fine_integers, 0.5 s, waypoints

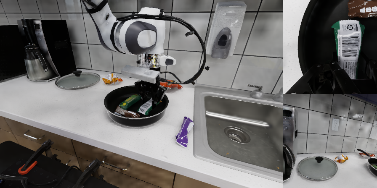R 488 -201 49, -1 -2 -100, 25 97 -2, 40. Camera 9 -335 362, 83 30 -47, 34 -94 1
48786,-20098,4935,-3894,-31079,266,4032

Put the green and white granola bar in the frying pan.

49821,-20177,2423,-3962,-31172,-36,12
